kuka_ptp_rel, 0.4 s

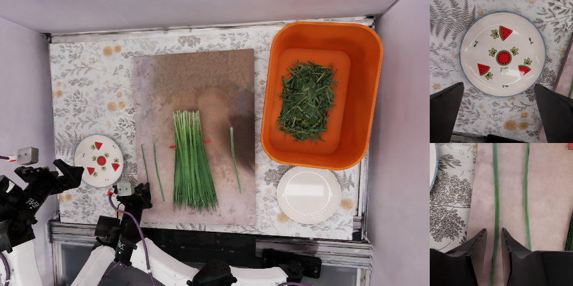R joints 77 147 133 -48 42 54, 223 236 49, 73 17 -66, 22 -98 -1, 21. L joints 29 75 67 -49 6 10, 273 441 173, 53 16 -83, 30 -95 0, 87. Camera 477 -119 872, -10 14 -99, 9 -98 -15

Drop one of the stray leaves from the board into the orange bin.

R: PTP_REL {A1 0.08, A2 1.12, A3 0.05, A4 -0.18, A5 0.11, A6 0.03}
R: GRIP(21.5)
L: GRIP(87.8)
